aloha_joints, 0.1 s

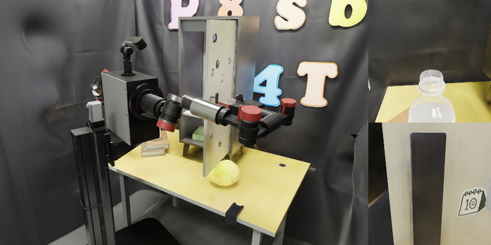R joints -26 13 30 -88 -2 -89 94, 325 -342 556, -15 99 7, 99 15 0, 69. L joints 48 40 42 -130 67 125 -115, 318 418 321, 97 26 0, 26 -97 0, 70. Camera -550 -1216 902, 55 76 -34, 81 -59 0
[0.837, 0.705, 0.728, -2.273, 1.173, 2.185, -2.011, 1.00, -0.461, 0.232, 0.531, -1.528, -0.038, -1.559, 1.649, 0.99]

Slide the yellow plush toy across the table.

[0.837, 0.705, 0.728, -2.273, 1.173, 2.185, -2.011, 0.99, -0.463, 0.243, 0.526, -1.520, -0.042, -1.559, 1.645, 1.00]
